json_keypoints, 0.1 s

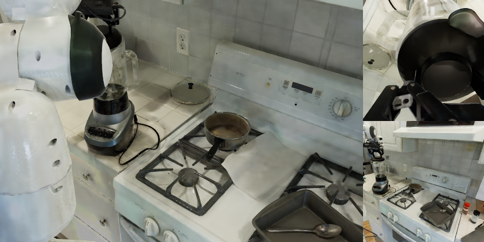R 360 615 397, 19 29 -94, -84 54 0, 64. Camera 6 -371 827, 44 67 -60, 84 -55 0
{"arm": {"points": [337.5, 580.3, 509.2, 395.4, 591.9, 396.6, 324.7, 637.7, 396.5]}}

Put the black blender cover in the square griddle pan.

{"arm": {"points": [338.2, 581.2, 521.4, 379.5, 603.5, 408.7, 341.9, 627.8, 408.6]}}
